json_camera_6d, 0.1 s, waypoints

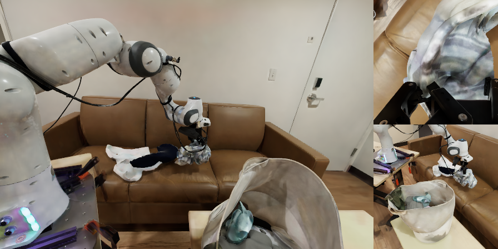R 68 149 1000, 7 86 50, -75 -29 60, 60. Camera 722, 7 -93 -36
{"arm": {"position": [0.068, 0.149, 1.000], "rotation": [-0.663, 0.417, -0.622, -0.746, -0.290, 0.600], "gripper": 0.060}}

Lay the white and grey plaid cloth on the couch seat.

{"arm": {"position": [0.070, 0.145, 1.001], "rotation": [-0.663, 0.419, -0.621, -0.745, -0.292, 0.599], "gripper": 0.061}}
